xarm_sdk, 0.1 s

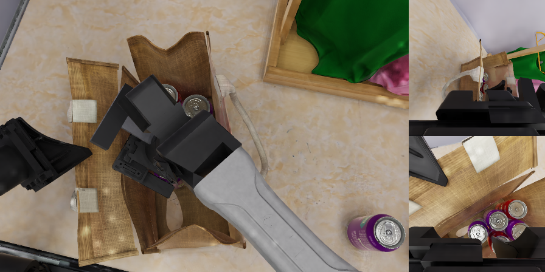R 260 86 146, 9 42 -90, 97 -23 -1, 69. L 231 214 208, 75 -38 -54, 23 -60 76, 2. Camera 147 -3 762, 27 6 -96, 22 -98 0
right.set_servo_cartesian([260.4, 85.6, 145.6, -179.2, -25.7, 76.3])
right.set_gripper_position(791)
left.set_servo_cartesian([231.4, 214.0, 208.1, 125.1, -21.4, 48.6])
left.set_gripper_position(26)

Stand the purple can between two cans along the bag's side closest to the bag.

right.set_servo_cartesian([261.5, 88.6, 146.6, -179.2, -26.3, 76.3])
right.set_gripper_position(786)
left.set_servo_cartesian([231.6, 214.0, 208.2, 125.1, -21.4, 48.6])
left.set_gripper_position(0)
